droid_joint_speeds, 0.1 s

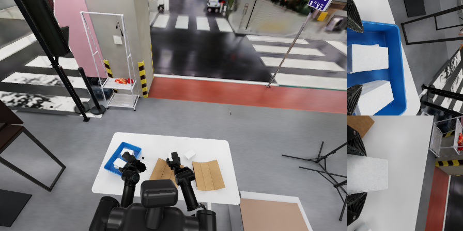R joints -15 -5 24 -102 -18 55 -16, 560 -31 62, 76 22 -62, 29 -96 2, 59. L joints -3 0 -2 -119 43 34 90, 432 362 132, 31 72 -62, 92 -40 0, 87. Camera -95 -68 1330, 68 5 -73, 10 -99 3

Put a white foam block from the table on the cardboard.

[0.15, 0.02, 0.61, 0.07, -1.22, -0.79, -2.33, 0.50, 0.00, 0.00, 0.00, 0.00, 0.00, 0.00, 0.00, 0.08]
